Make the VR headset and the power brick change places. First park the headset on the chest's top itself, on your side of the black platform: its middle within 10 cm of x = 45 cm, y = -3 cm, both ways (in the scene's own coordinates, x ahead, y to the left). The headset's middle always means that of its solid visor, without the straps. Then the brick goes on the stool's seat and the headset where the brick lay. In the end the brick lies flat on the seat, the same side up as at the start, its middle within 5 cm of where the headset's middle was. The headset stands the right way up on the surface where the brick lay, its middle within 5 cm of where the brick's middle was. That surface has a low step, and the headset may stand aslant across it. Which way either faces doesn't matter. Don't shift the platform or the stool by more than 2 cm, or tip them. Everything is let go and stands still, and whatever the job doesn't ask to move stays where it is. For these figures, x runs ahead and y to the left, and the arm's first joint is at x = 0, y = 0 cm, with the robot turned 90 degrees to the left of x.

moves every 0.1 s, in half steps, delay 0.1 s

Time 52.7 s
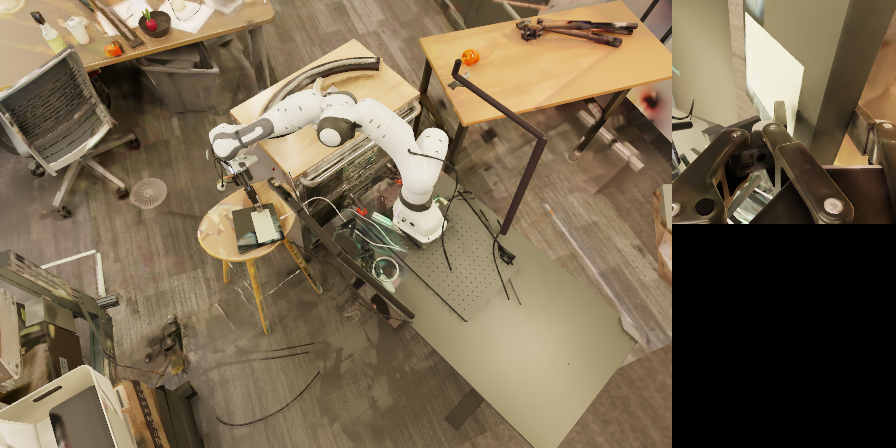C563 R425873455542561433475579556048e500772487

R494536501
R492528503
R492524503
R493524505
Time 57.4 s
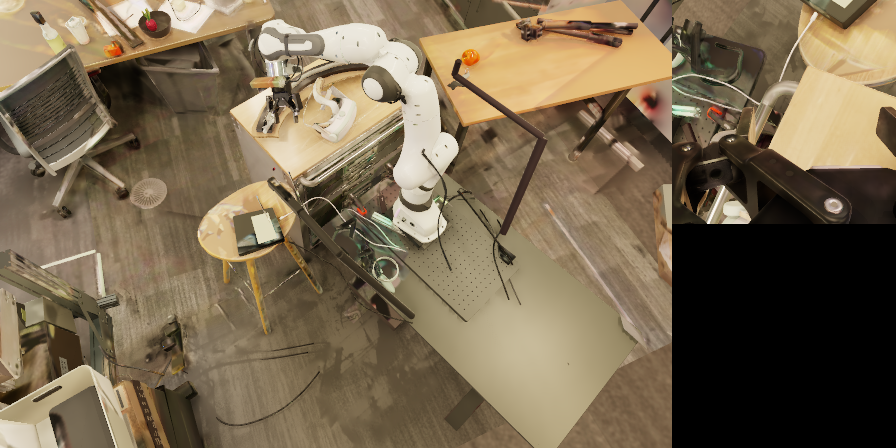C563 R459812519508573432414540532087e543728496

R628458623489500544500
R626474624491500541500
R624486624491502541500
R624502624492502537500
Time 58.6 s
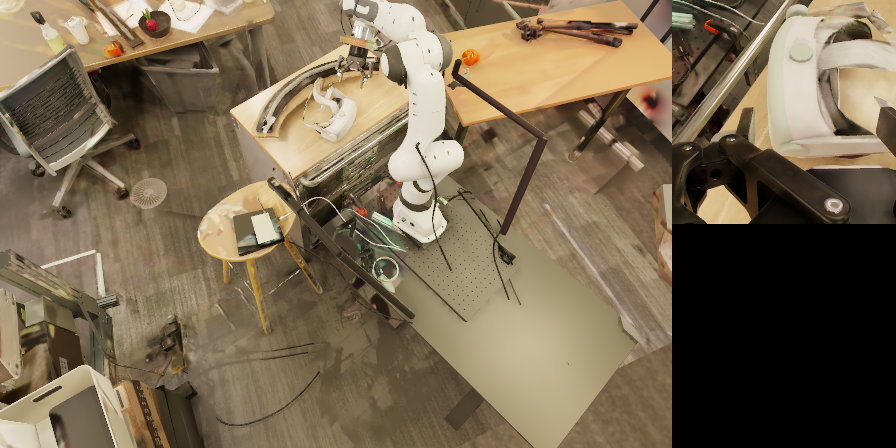C563 R514825569476562425406504534087e560735514

R480534504503500508500
R483510506505502507500
R485500510507502507500
R489498511507502507500
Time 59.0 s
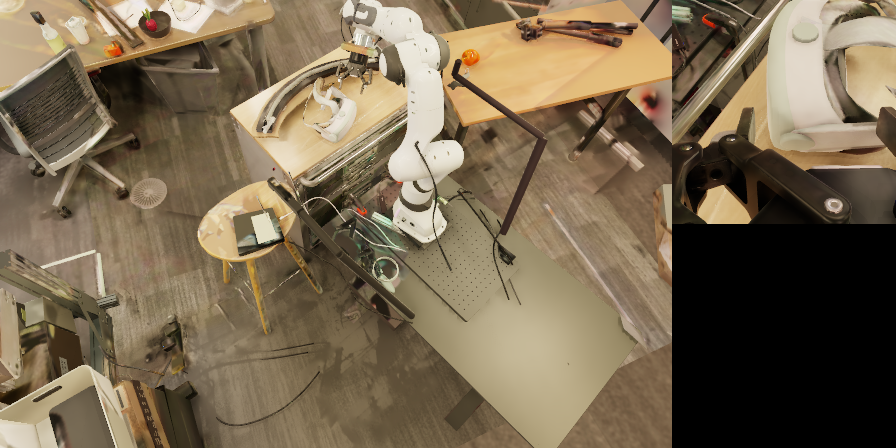C563 R513830568477561424405504532087e559737517

R489498511507504507500
R493498509507502505500
R497498504
hold
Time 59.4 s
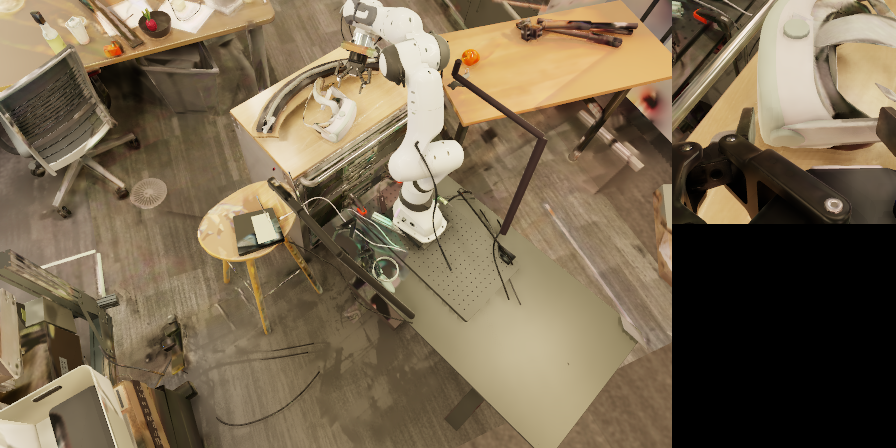C563 R511830570474562426406500533087e559737517

R501498496
R501500494
R501502494
R501502496
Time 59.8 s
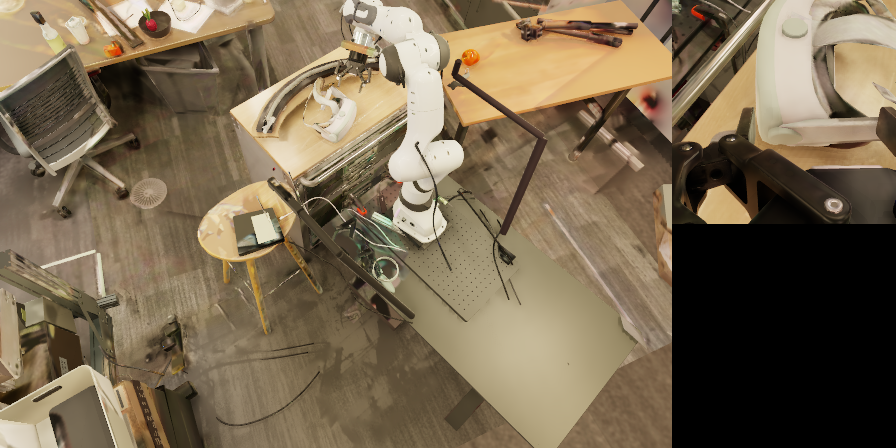C563 R511829570474563427406500533087e559736516

hold
hold
hold
hold
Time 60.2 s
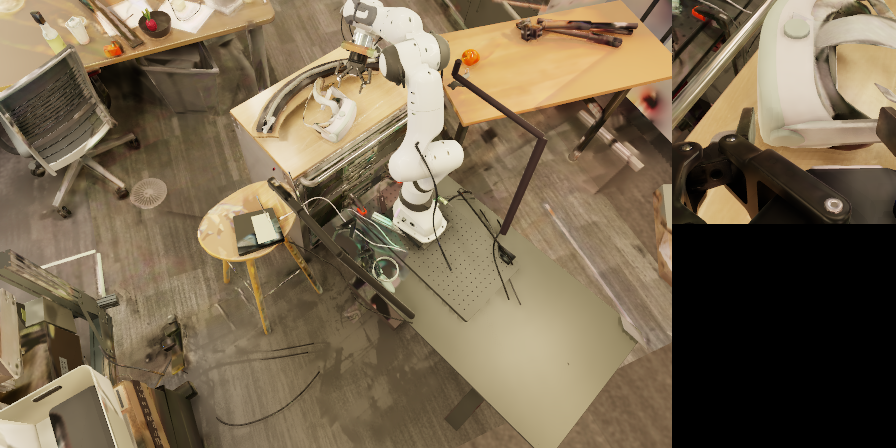C563 R511830569474563427406500533087e559736516

hold
R496512486
R491526475
R487536461
R484542452
R483540448
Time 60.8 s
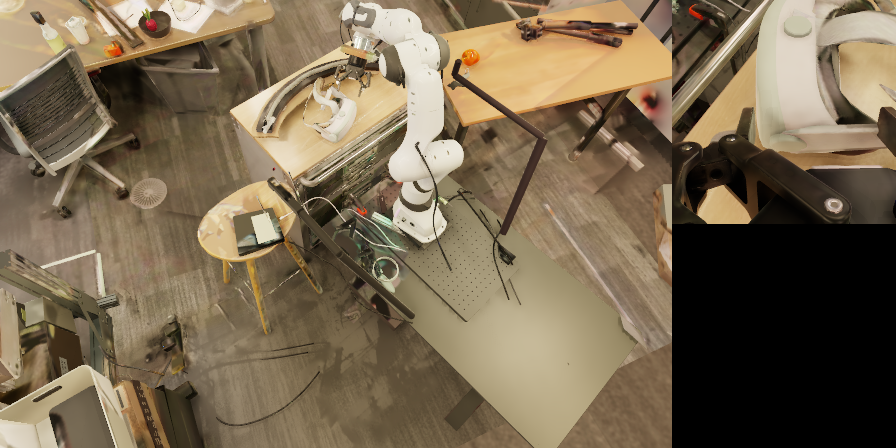C563 R510834566474563427406500533087e559735515

R483536448
R486532451
R486528455
R487524461
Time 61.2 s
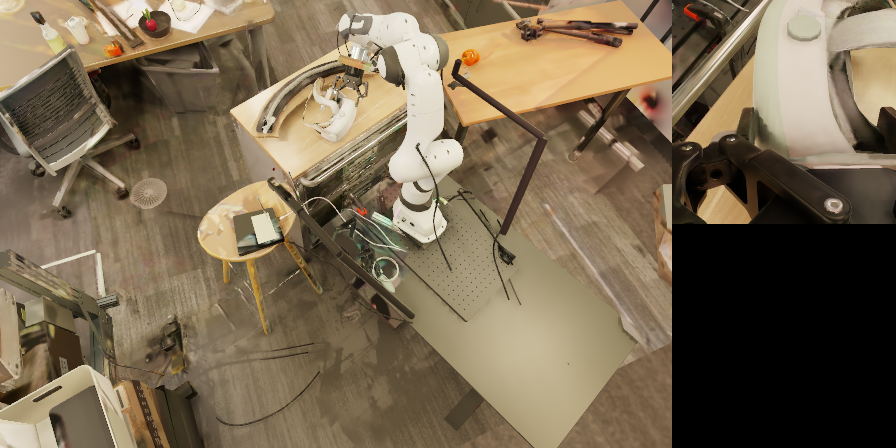C563 R508840559474563426406500533087e558734513

R488522465
R488516471
R489514475
R492506483
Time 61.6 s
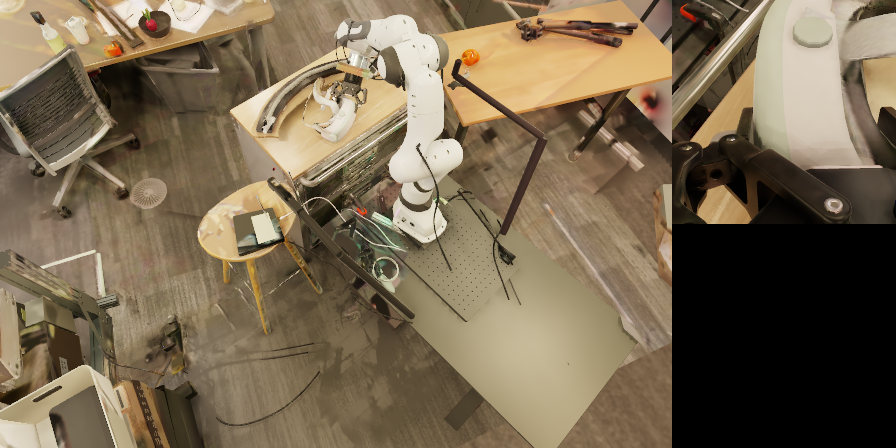C563 R507844555474563427406500534087e557733511

R493502489
R493498495
R494496499
R494496499
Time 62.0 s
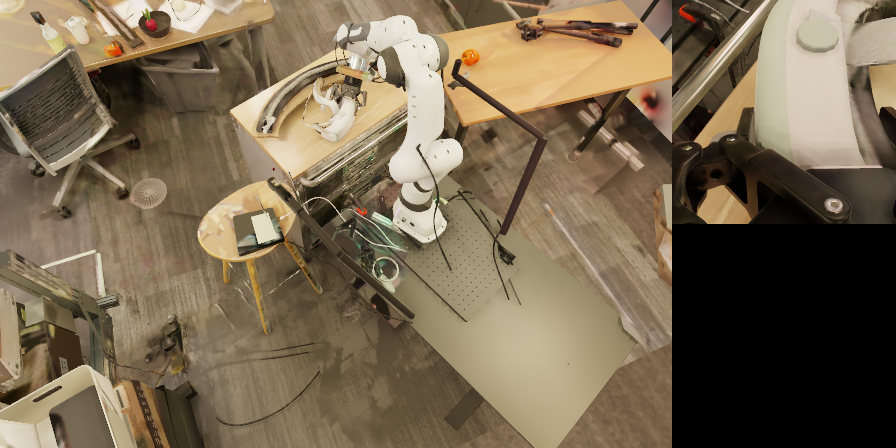C563 R507844553474563427406500534087e557732511

R494498499
R494498499
hold
R500498500500500500460
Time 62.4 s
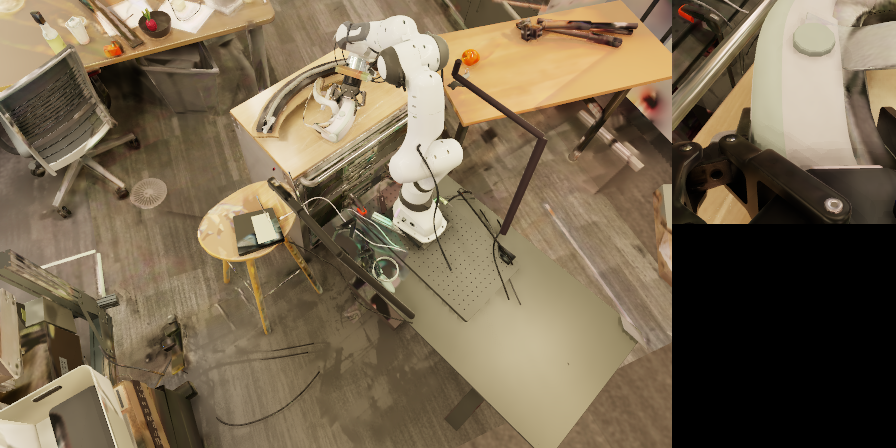C563 R506844553474563427406500533087e557732510

R502498502500500500460
R502498502498500498460
R502498502498500498460
R502490502500500498460
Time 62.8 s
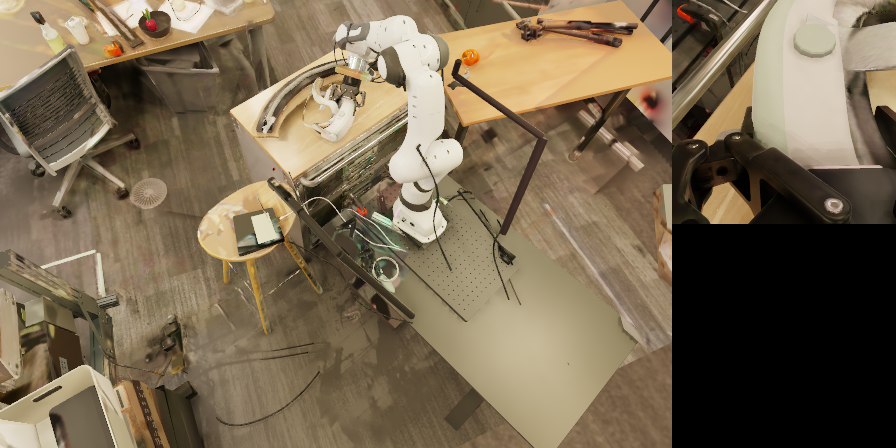C563 R506844553474563427406499533083e557732510

R502484502500500498460
R502462502
R502440502
R502440500
R502448498
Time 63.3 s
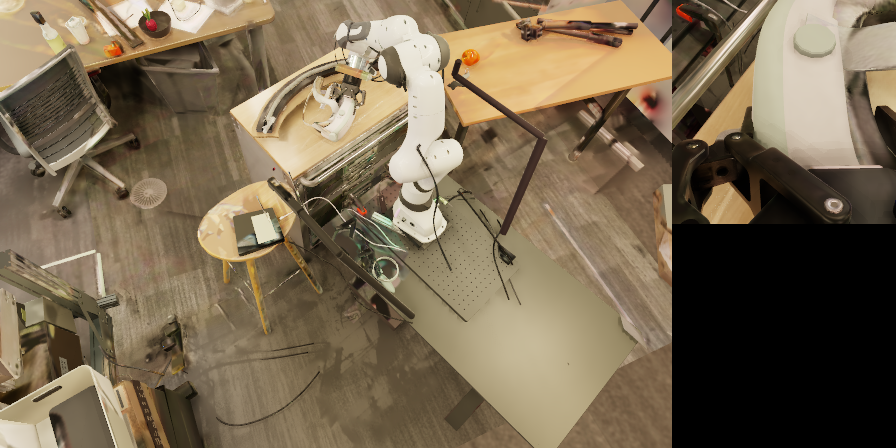C563 R506841554473564428406499534083e558731509

R503460494
R503472492494498499490
R505478489494498497490
R505478489494498497490
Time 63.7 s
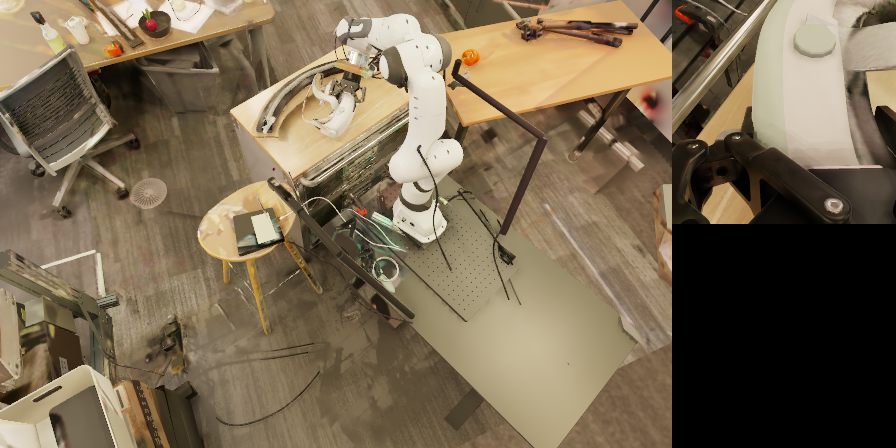C563 R506839554473564428406499534083e558730508

R503482494494498499490
R502484500
R502490504
R501496506
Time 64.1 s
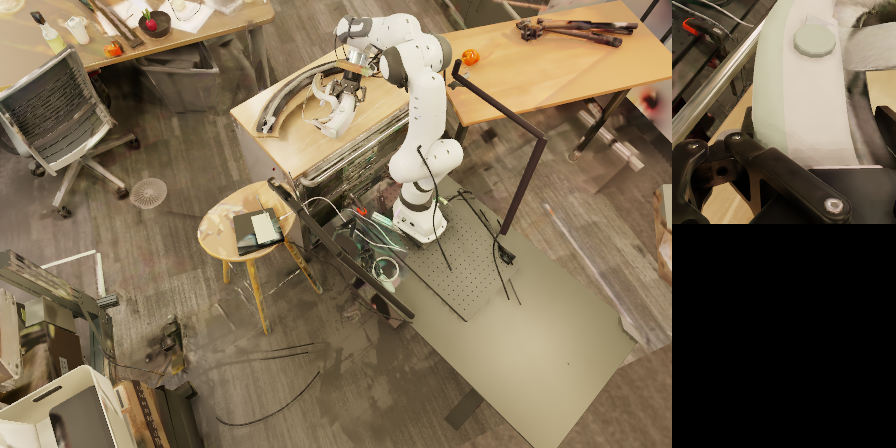C563 R506836553474562426406500533083e558730508

hold
hold
hold
hold
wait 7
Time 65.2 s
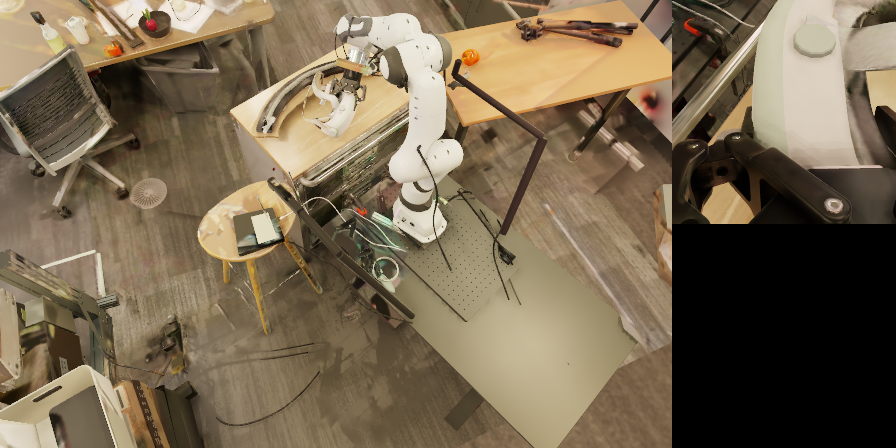C563 R506836553474562426406500533083e558730508

hold
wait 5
R499474490
R500448482500498500490
R497418444502492498490
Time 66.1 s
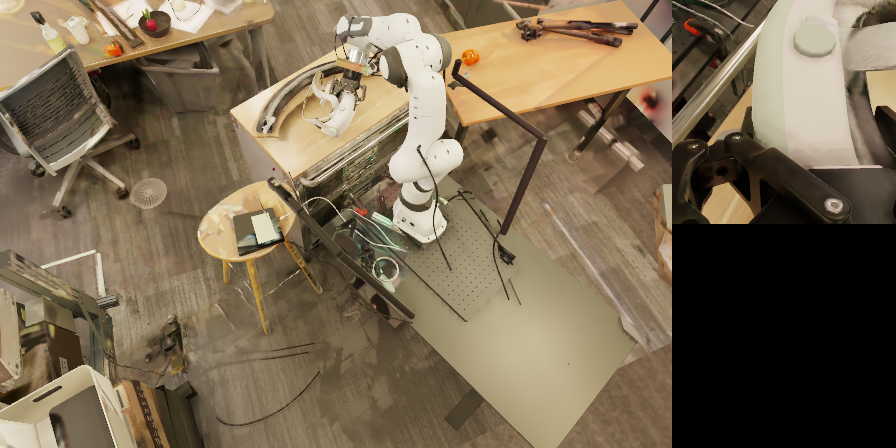C563 R506835553474562426405500533083e559729507

R495394408504488498490
R493394360505482495490
R494402321505480493490
R499420295505476493490
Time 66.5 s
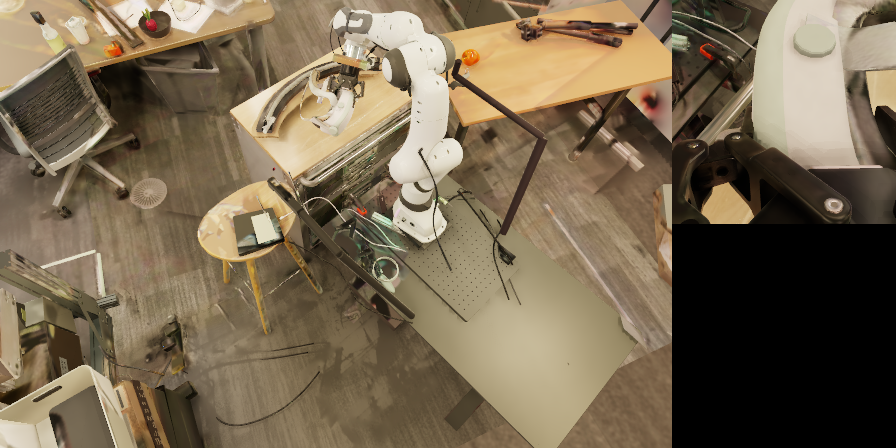C563 R503821541481561423403501524083e560723497

R506436286505474493490
R516444284505468495490
R524448287505466495490
R531450293503462496490
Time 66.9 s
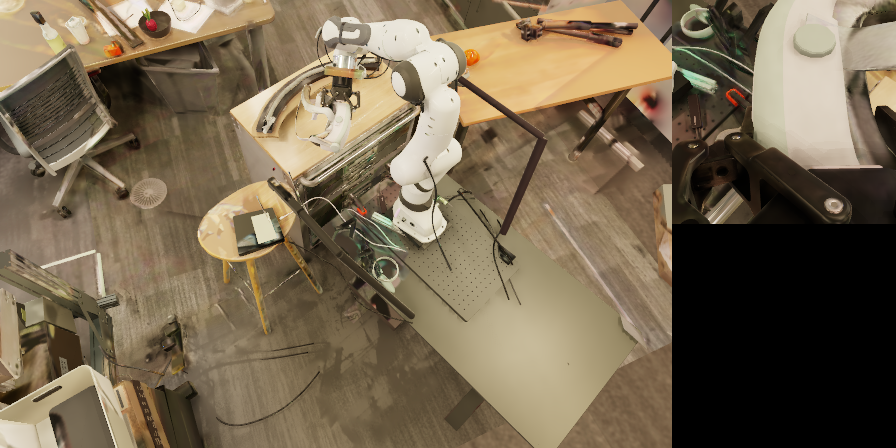C563 R502811511496561421400503507083e565716478

R535450296504460498490
R540448300502456498490
R540448304502454500490
R541446306500452502490
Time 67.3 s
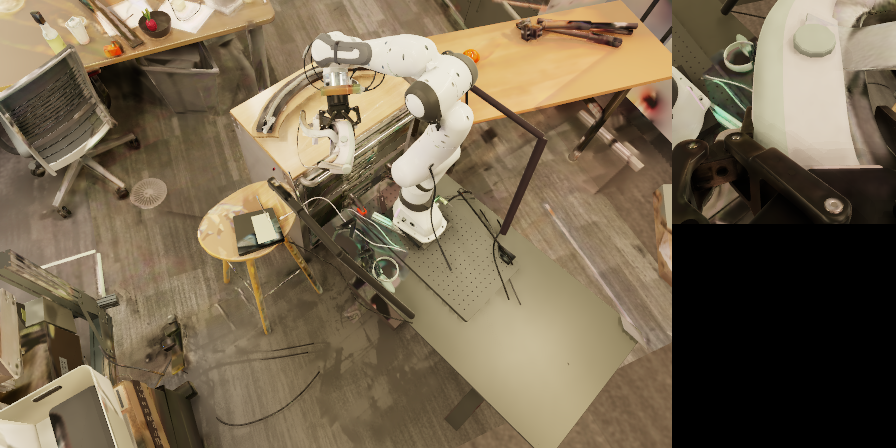C563 R506802482518559421402505482083e571714461

R539446306499452504490
R543450307497450504490
R549454311497448504490
R562466315497444504490
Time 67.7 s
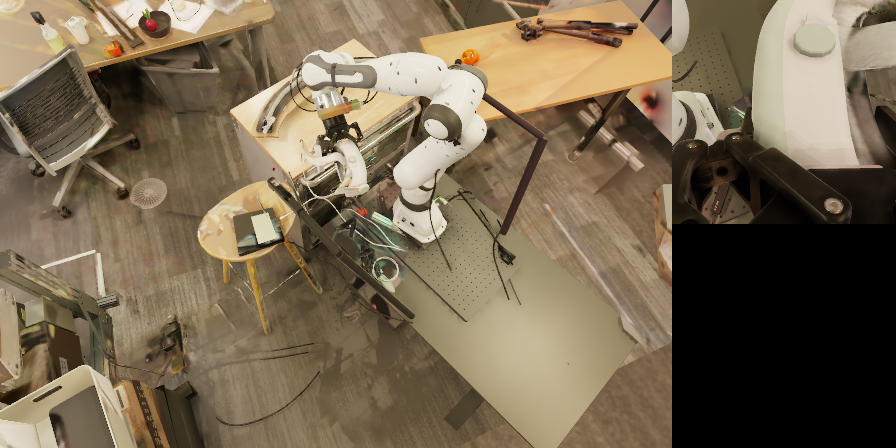C563 R511793454540557428411505454083e579715449

R573474320497440504490
R590490330497438504490
R603502338499438506490
R617520353501436506490
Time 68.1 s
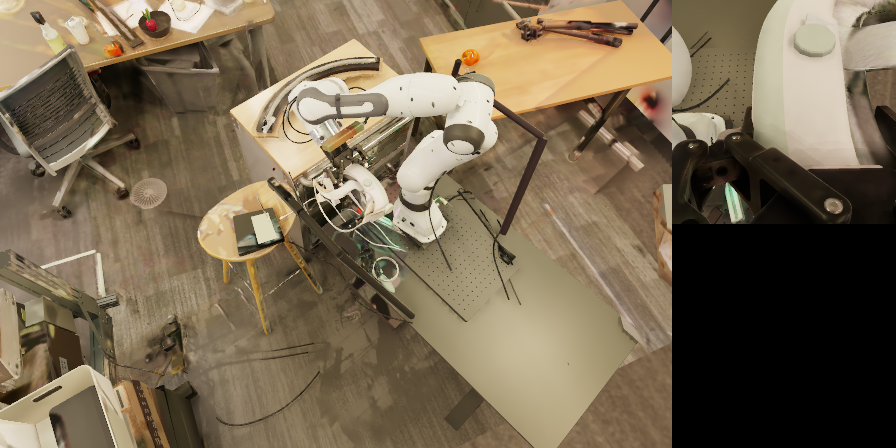C563 R522788427562555445431505427083e588718442

R628532365501436506490
R642548380503438506490
R650560393503438506490
R658572410505440507490
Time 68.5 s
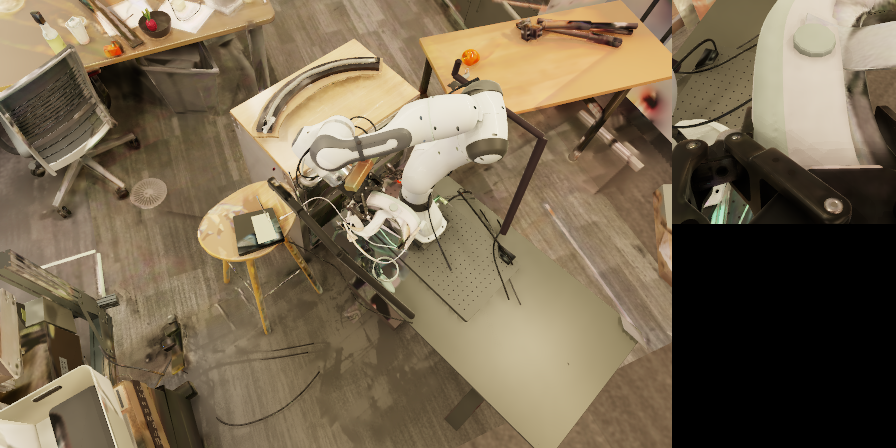C563 R542793407577556471461507408083e599721440

R660580422505442507490
R661588432505444509490
R660592440503448510490
R657598446501450510490
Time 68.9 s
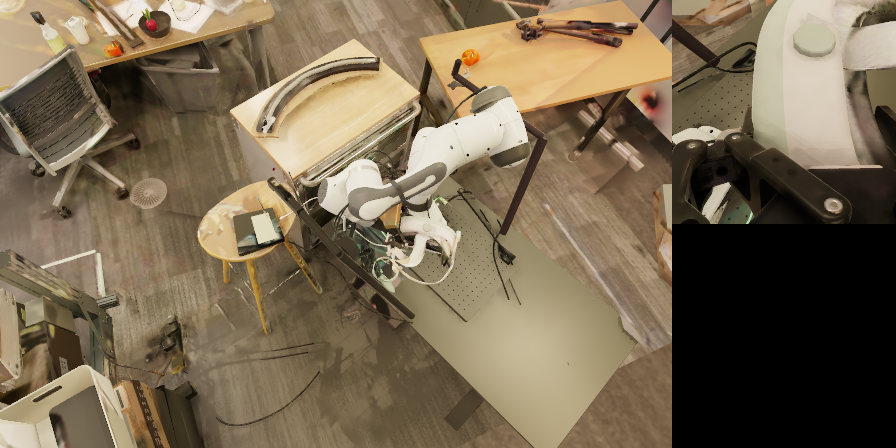C563 R568802395582557500493511401083e611726441

R655600451499450510490
R654600455497452508490
R652598459495454507490
R653596463495456505490
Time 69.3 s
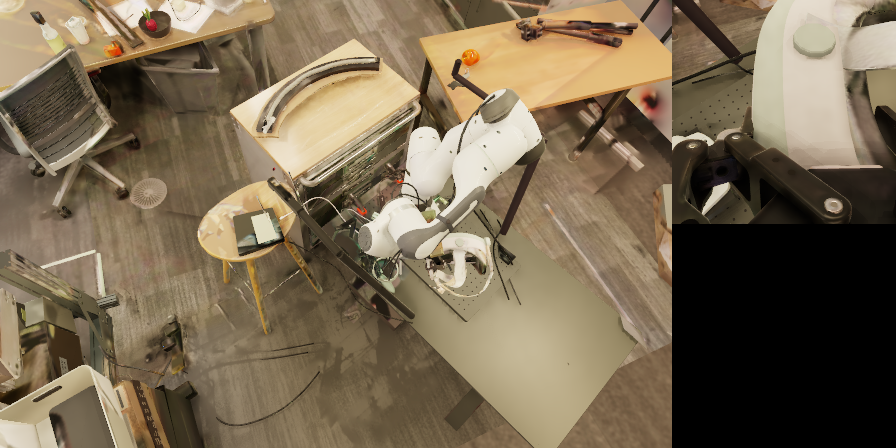C563 R594815388578558524520513403083e621731444

R653594465493458505490
R653592467490460503490
R655590469488462501490
R656588473488464499490
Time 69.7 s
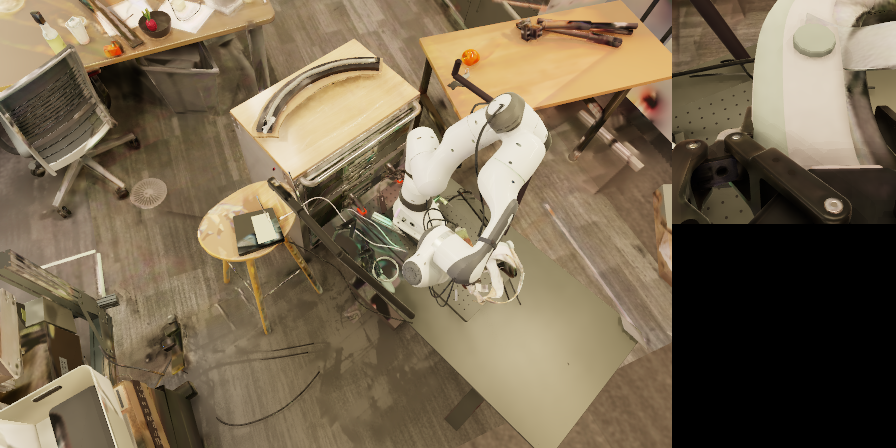C563 R620829385570559540542512410083e626734447

R658586474488464497490
R658588474485466496490
R658592474485468496490
R652600475485470496490
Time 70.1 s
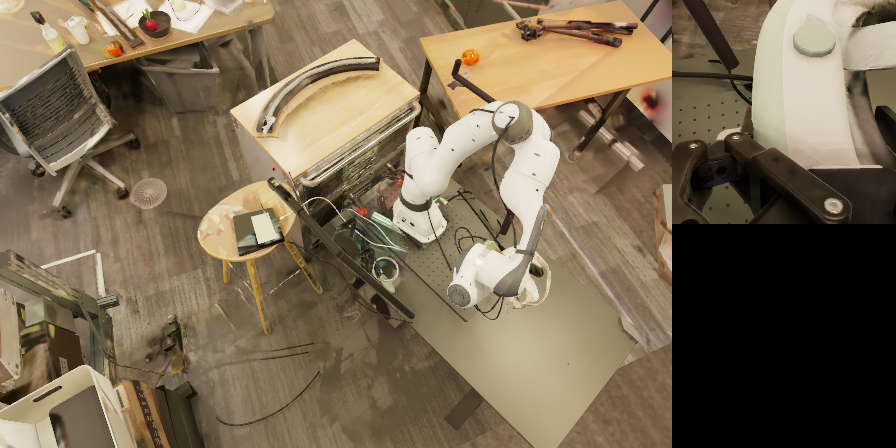C563 R647841385561560551560507420083e632739448

R644610474485470496490
R626622474488474497490
R612630474488478499490
R579624474490484499490
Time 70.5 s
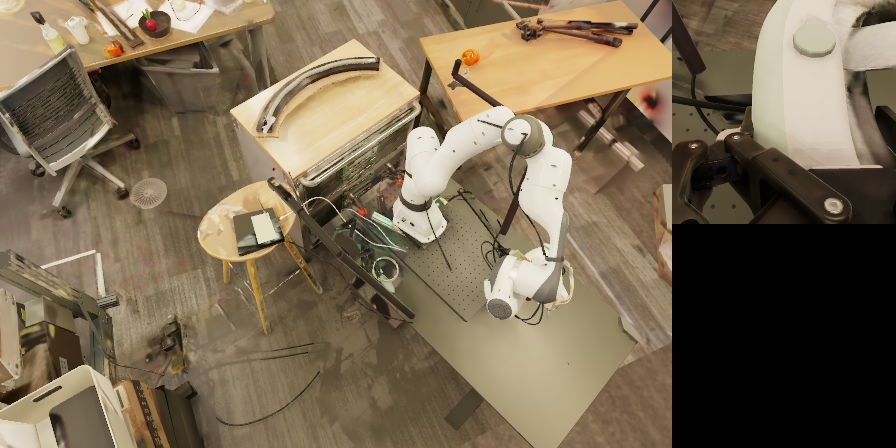C563 R670856386554561558571503430083e638748446

R551616474490490501490
R523580471492496499490
R504546467492502499490
R498518466494504497490
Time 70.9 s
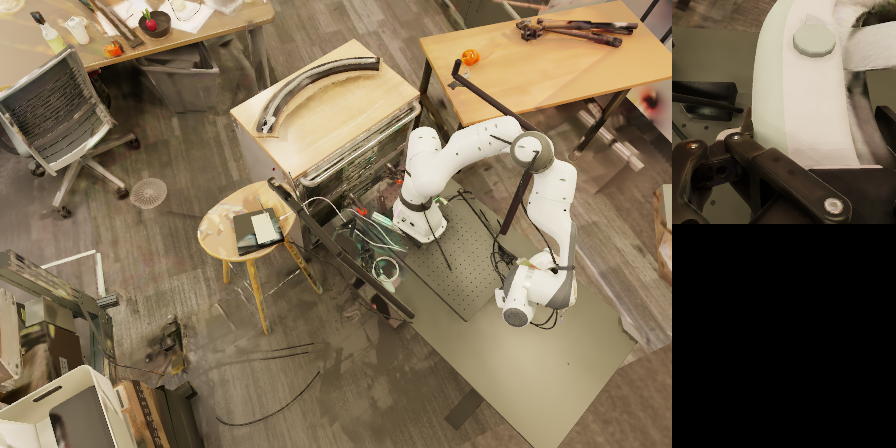C563 R676870387549562561576503435083e644757443

R498502468494506497490
R498496470495506495490
R499498474496506497490
R497500478496506497490
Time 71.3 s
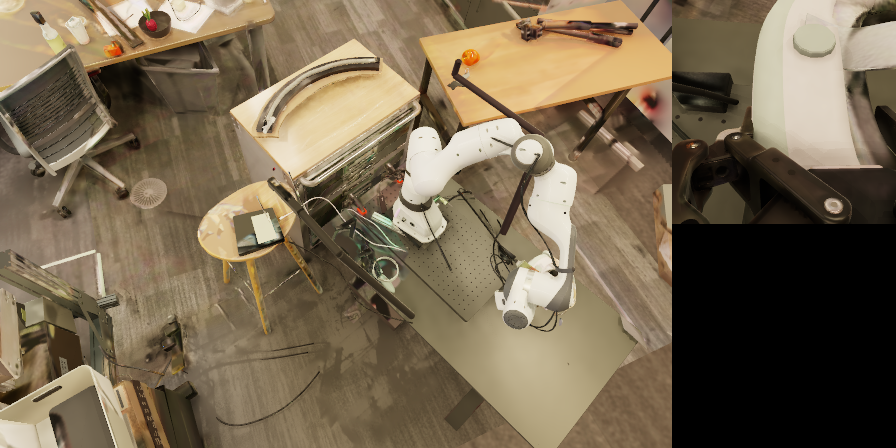C563 R676870384550563559575502434083e644759442

R498500486
R501500496
R504498503
R505498505
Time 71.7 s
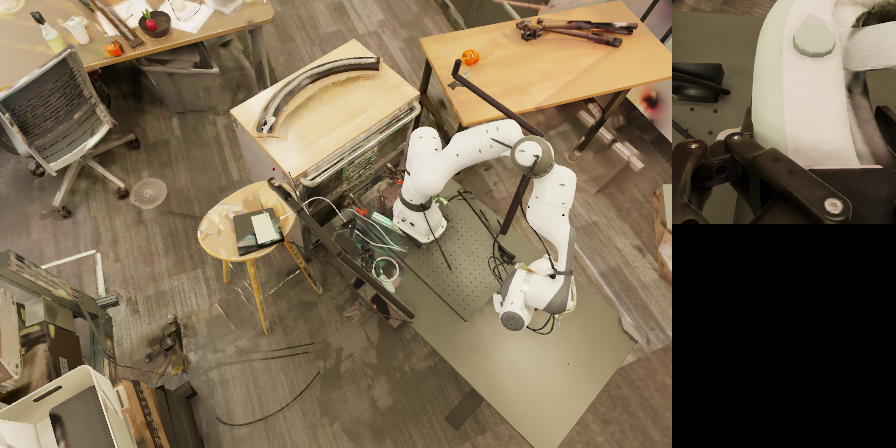C563 R676871382552563558574500433083e644759441

R503496506
R500496504
R498496502
R498498502
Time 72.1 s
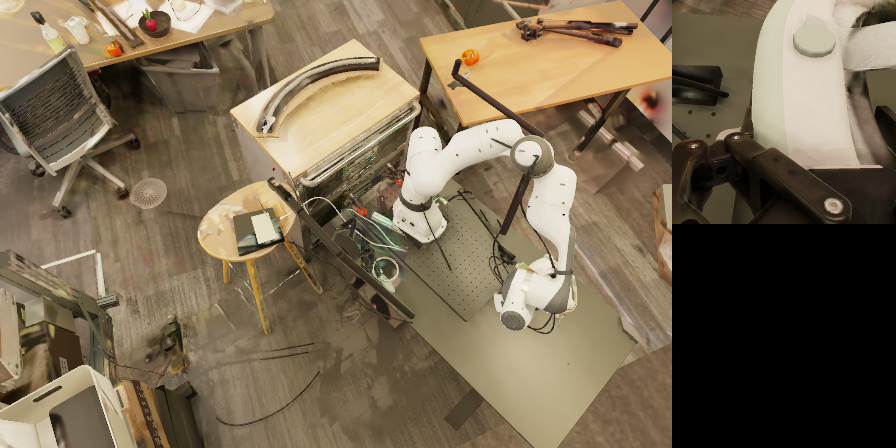C563 R677871382552563558574500433083e644758441

R496500502
R496500502
R496500502
hold
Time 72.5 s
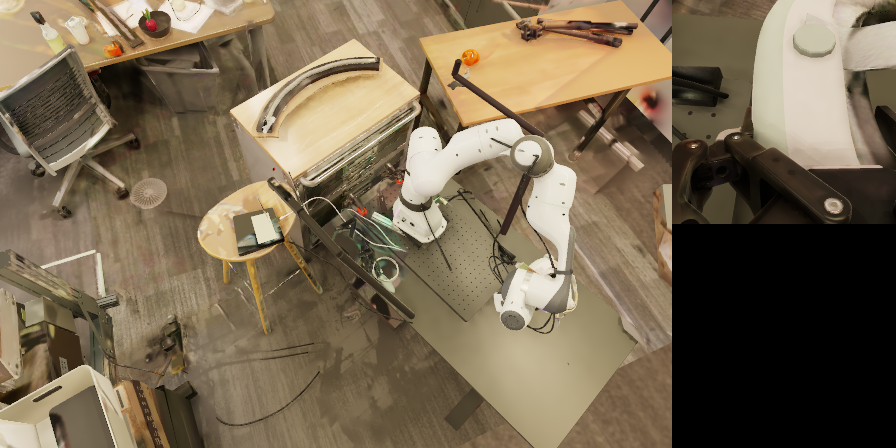C563 R676870383552563557574500433083e644758441

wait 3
R500518502
R498536502
R498552502
R498562498
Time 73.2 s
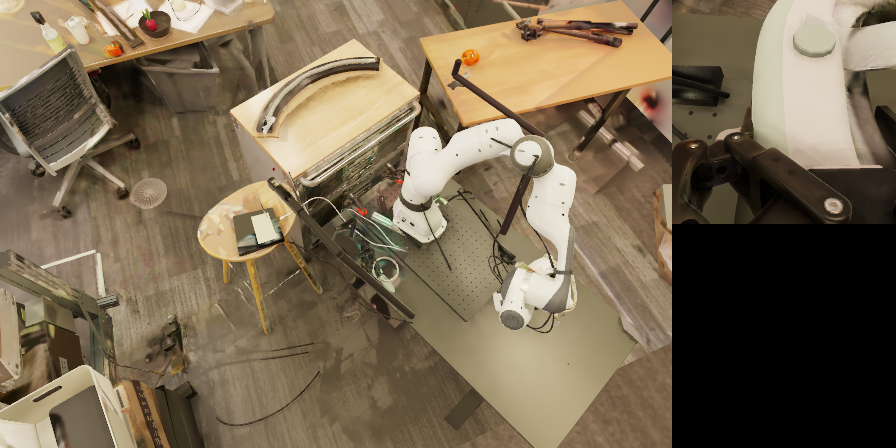C563 R676872384552563558574500433083e644759441

R497562492
R497560488
R496552486
R500546484
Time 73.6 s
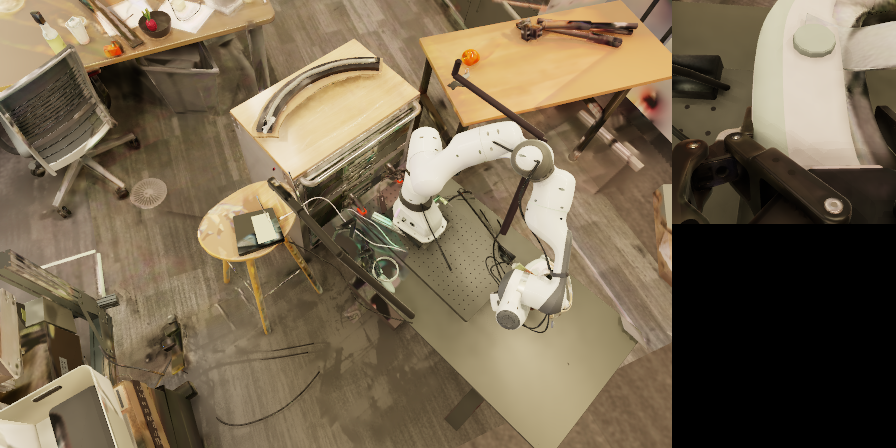C563 R676879385552563557573501432083e645761440

R500534484
R502526484
R502520486
R502518486
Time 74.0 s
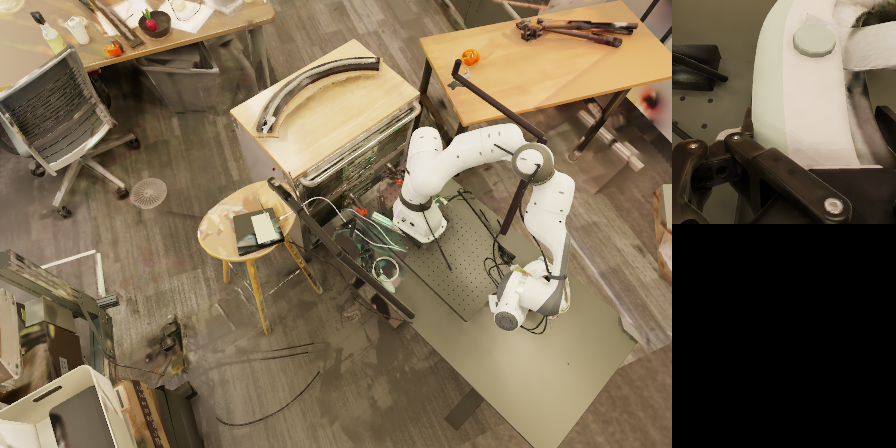C563 R676881384552563557574501432083e645763439

R500518486
R501518488
R499516488
R499512494
